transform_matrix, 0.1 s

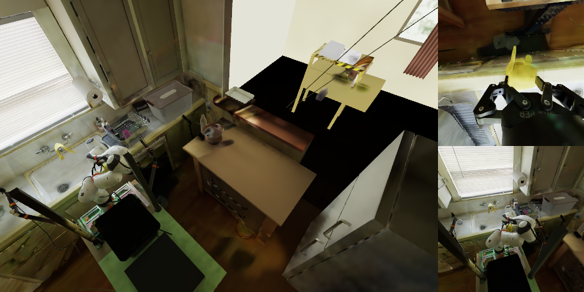R 315 -203 43, -1 -1 -100, 8 100 -1, 70. Camera -1226 -92 1649, 43 -48 -77, -74 -67 0
matrix: -0.997 0.082 -0.007 0.315 0.082 0.997 -0.010 -0.203 0.007 -0.011 -1.000 0.043; gripper: 0.070

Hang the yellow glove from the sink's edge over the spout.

matrix: -0.997 0.079 0.004 0.318 0.079 0.997 -0.008 -0.202 -0.005 -0.008 -1.000 0.031
